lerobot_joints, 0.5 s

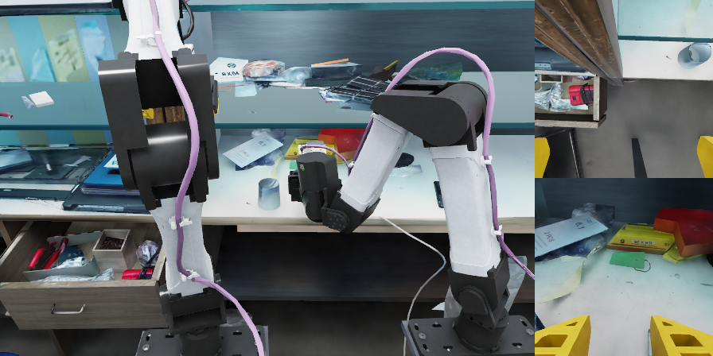R joints 46 112 38 60 45 8, 382 8 94, 99 0 -17, 0 -100 3, 32. L joints 12 77 97 -82 6 12, 276 264 297, 47 0 -88, -2 -100 -1, 93. Camera -380 123 540, 86 -2 -51, -4 -100 -1
{"right_j1.pos": 46.1, "right_j2.pos": 111.7, "right_j3.pos": 38.0, "right_j4.pos": 59.8, "right_j5.pos": 45.4, "right_j6.pos": 8.3, "right_grip.pos": 35, "left_j1.pos": 12.4, "left_j2.pos": 77.0, "left_j3.pos": 96.7, "left_j4.pos": -82.3, "left_j5.pos": 5.8, "left_j6.pos": 12.3, "left_grip.pos": 100}

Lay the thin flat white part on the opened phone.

{"right_j1.pos": 41.3, "right_j2.pos": 109.3, "right_j3.pos": 42.8, "right_j4.pos": 32.3, "right_j5.pos": 41.7, "right_j6.pos": 23.3, "right_grip.pos": 35, "left_j1.pos": 12.4, "left_j2.pos": 77.0, "left_j3.pos": 96.7, "left_j4.pos": -82.3, "left_j5.pos": 5.8, "left_j6.pos": 12.3, "left_grip.pos": 100}
